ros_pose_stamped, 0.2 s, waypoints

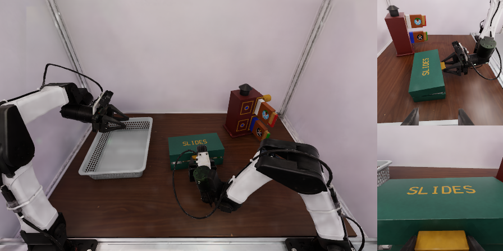R 312 -32 77, 98 15 -15, 15 -99 -2, 50. L 332 243 260, 1 -96 -29, -100 -1 0, 42. Camera -176 10 659, 77 0 -63, 0 -100 0
right_pose: {position: {x: 0.3121, y: -0.0324, z: 0.0765}, orientation: {x: -0.757, y: -0.050, z: -0.649, w: 0.057}}
right_gripper: {position: 0.0502}
left_pose: {position: {x: 0.3319, y: 0.2429, z: 0.2600}, orientation: {x: 0.571, y: -0.564, z: 0.424, w: 0.421}}
left_gripper: {position: 0.0416}

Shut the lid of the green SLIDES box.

right_pose: {position: {x: 0.3064, y: -0.0374, z: 0.0615}, orientation: {x: -0.765, y: -0.064, z: -0.638, w: 0.054}}
right_gripper: {position: 0.0472}
left_pose: {position: {x: 0.3318, y: 0.2429, z: 0.2599}, orientation: {x: 0.571, y: -0.564, z: 0.423, w: 0.421}}
left_gripper: {position: 0.0420}
